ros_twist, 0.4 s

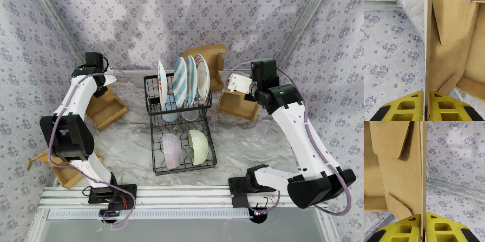R 326 -298 308, 76 -23 -61, 58 -20 79, 2. L 440 389 203, 45 48 -76, -57 -50 -65, 2. Camera -141 9 852, 50 -3 -86, -6 -100 -1

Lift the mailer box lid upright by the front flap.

right_twist: {linear: {x: -0.144, y: -0.071, z: -0.006}, angular: {x: 0.03, y: 0.04, z: -0.29}}
right_gripper: {position: 0.000}
left_twist: {linear: {x: -0.001, y: 0.000, z: 0.000}, angular: {x: -0.01, y: -0.01, z: -0.01}}
left_gripper: {position: 0.000}
